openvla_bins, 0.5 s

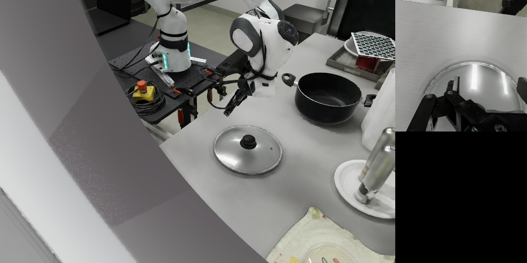R 117 -80 1033, -34 50 80, 57 -57 59, 73. Camera 783, 0 -75 -67

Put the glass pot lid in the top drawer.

150 142 126 131 124 131 219
